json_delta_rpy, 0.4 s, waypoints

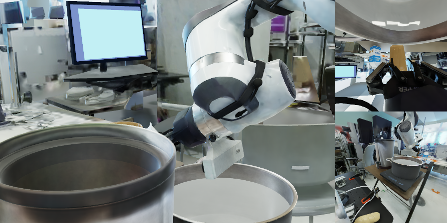R 849 -93 212, 83 11 -55, -13 99 0, 51. Camera 298 485 513, 63 -74 -26, -76 -65 0

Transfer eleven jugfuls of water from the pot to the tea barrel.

{"arm": {"position": {"x": 4.1, "y": 2.8, "z": 1.7}, "rotation": {"roll": -0.3, "pitch": 0.3, "yaw": -0.2}, "grip": 0.58}}
